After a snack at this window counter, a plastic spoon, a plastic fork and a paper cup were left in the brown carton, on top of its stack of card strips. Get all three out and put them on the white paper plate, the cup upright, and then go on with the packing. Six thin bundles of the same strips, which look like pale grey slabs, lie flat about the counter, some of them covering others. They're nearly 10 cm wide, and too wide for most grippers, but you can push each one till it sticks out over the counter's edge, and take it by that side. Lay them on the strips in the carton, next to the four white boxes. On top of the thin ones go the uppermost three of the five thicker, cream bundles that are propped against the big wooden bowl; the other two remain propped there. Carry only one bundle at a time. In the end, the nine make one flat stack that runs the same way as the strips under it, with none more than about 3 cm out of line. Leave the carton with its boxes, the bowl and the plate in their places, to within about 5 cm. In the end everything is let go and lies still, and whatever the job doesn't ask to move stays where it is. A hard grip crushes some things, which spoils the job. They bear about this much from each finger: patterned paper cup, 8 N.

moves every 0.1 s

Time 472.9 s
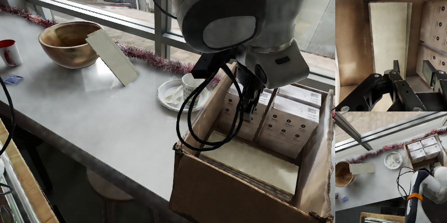C543 R554589353519596520547473584040e435479320

R449472525512492504500
R457482518509494504500
R458485520510493504500
R457484524511493503500
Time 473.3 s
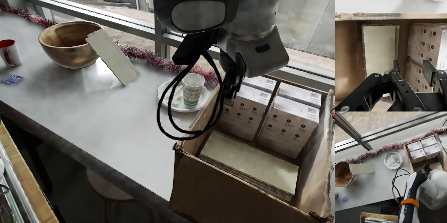C543 R544583360516594531544465582040e427474322

R454482529513492503500
R460484523510493503500
R460483523510493502500
R459482526511493502500
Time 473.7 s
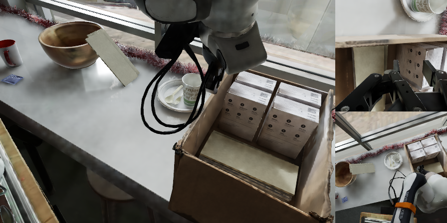C543 R535580368513589543541455579040e421470325

R455481530513492502500
R462483524510493501500
R461485524511493501500
R459486527512493502500
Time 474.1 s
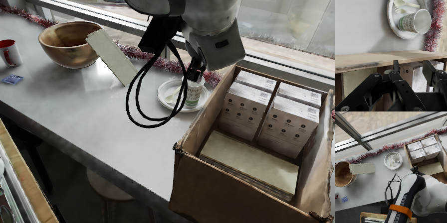C543 R526576376510584554539447575040e414468329

R455486530514493502500
R463487525511494501500
R462489525511495501500
R460491528512495501500
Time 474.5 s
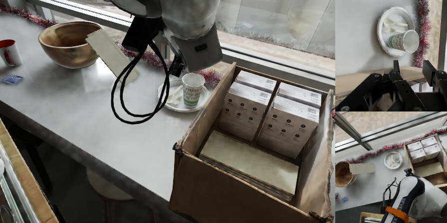C543 R516575384506577564538439570040e409466334

R456492532514495501500
R463493527511496501500
R463495527511496501500
R462496529512496501500
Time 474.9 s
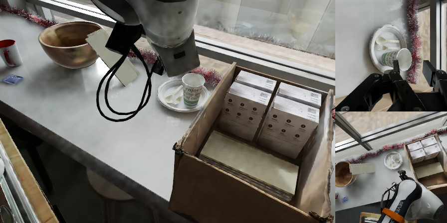C543 R506575391502569572539433563040e405465337

R458498532514496502500
R465498527511497501500
R465500526511498502500
R464501527512498502500
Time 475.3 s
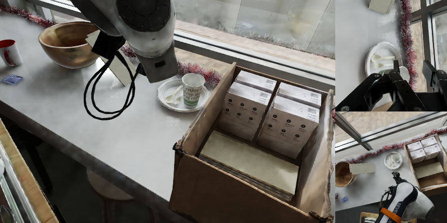C543 R496578398499562579541428557040e402465339

R461503530514498502500
R468502524512498501500
R468504524512499502500
R468505526512499502500
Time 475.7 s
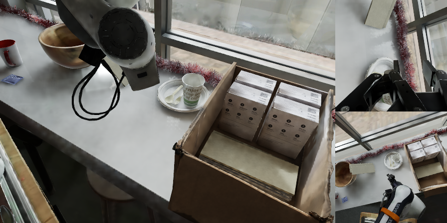C543 R486582404496554584544425550040e402465340

R464507530514499503500
R471505527512499502500
R471507528513500503500
R471507530514501503500
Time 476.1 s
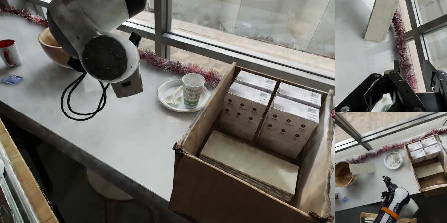C543 R476587410495547588548424543040e403465340

R468509533515501503500
R474506529513501502500
R475507531513503502500
R476508533513505502500
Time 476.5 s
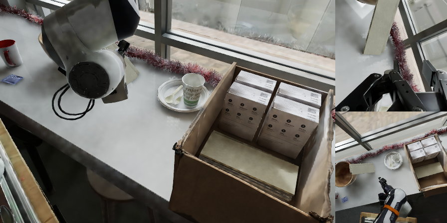C543 R467592417495538592553422535040e409467337

R473511536514507502500
R478509531511505501500
R480512532510508500500e534512493
R483513534510511500500e539516495
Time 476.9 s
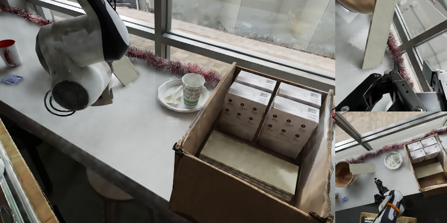C543 R458596424501529596557421523040e417469335

R481516538510514500500
R485513530507511500500
R487515531507513500500
R491515533507517499500
